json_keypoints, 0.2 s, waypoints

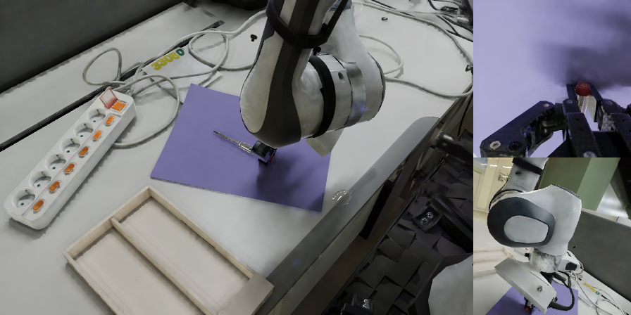R 411 -50 16, 16 3 -99, -19 98 0, 18. Camera 114 350 608, 44 -46 -77, -73 -69 0
{"arm": {"points": [391.6, -53.4, 134.7, 414.5, -68.9, 16.4, 407.1, -31.3, 16.3]}}

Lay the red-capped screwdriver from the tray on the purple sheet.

{"arm": {"points": [391.7, -53.1, 134.7, 412.8, -59.7, 16.4, 408.9, -39.9, 16.3]}}
